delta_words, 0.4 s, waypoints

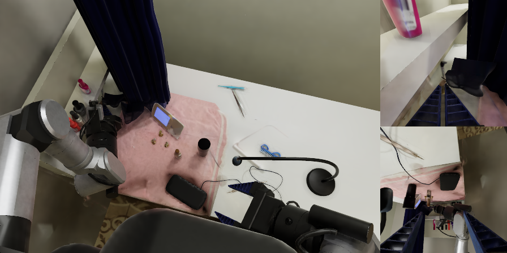R 91 699 70, -62 69 36, -50 0 -87, 74. L -293 790 388, -20 26 94, 98 14 17, 8. Camera 818, 0 93 37, 100 0 0

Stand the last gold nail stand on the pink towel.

R right 0 open 1 L right 110 up 14 near 117 tipnear 11 cw 23 tipright 4 close 8
